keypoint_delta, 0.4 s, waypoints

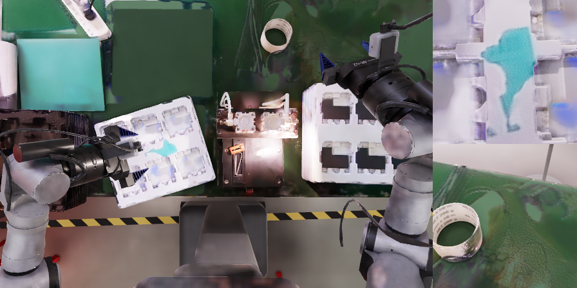R 299 614 243, -23 56 80, 96 1 27, 103. L -233 738 -6, 51 85 16, 30 0 -95, 103. Camera 821, -1 100 2, 100 1 0

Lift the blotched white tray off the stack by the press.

L534555511501500500501500500
